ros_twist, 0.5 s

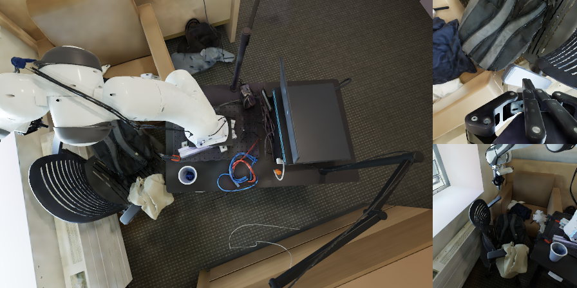R 674 -15 186, -3 1 -100, 26 97 0, 0. Camera -67 287 1017, -2 -21 -98, -100 5 1

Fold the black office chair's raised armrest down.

twist: {linear: {x: 0.002, y: -0.003, z: 0.000}, angular: {x: 0.01, y: -0.01, z: 0.00}}
gripper: {position: 0.000}
